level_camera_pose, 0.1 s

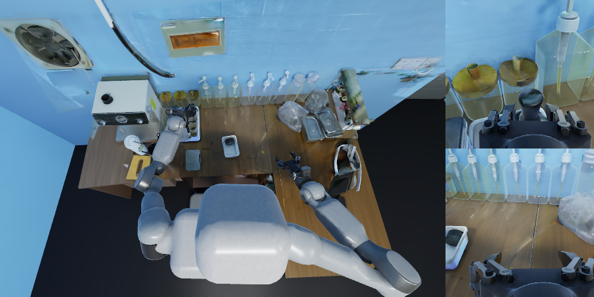R 339 1064 368, -20 58 79, 97 0 24, 89. L -211 1165 743, 17 57 80, 98 0 -21, 48. Camera 1276, 0 94 35, 100 0 0
R585766342480558579597500524089 L447791436517557580598500479048

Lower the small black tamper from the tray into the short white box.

L447791436517557580598500479003
